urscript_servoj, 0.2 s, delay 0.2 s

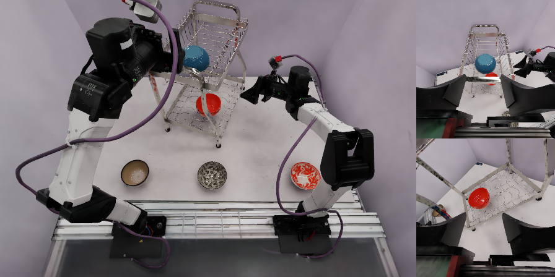R joints 6 101 73 11 -46 12, 469 -127 227, 58 79 -20, 69 -61 -39, 85. L joints -27 86 122 -44 -8 -1, 366 140 502, 93 -34 -14, -34 -94 -1, 85. Camera -123 24 856, 51 2 -86, 0 -100 -3
servoj([0.1012, 1.7608, 1.2787, 0.1989, -0.8079, 0.2065]) # right
rq_move(1) # right
servoj([-0.4793, 1.5022, 2.1280, -0.7665, -0.1318, -0.0113]) # left
rq_move(1) # left

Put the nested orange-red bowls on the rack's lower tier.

halt
